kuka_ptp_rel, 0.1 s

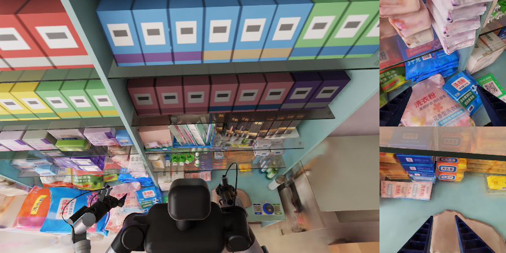R joints 24 -28 13 -133 -3 49 -71, 308 -258 232, 73 4 -68, 9 -100 4, 36. L joints 53 43 44 -124 109 48 147, 239 422 388, 75 -30 -59, -38 -93 0, 103. Camera -98 -34 1581, 56 0 -83, -3 -100 -2

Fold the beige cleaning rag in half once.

R: PTP_REL {A1 -2.24, A2 3.31, A3 1.75, A4 3.24, A5 2.89, A6 3.52, A7 0.34}
R: GRIP(35.9)
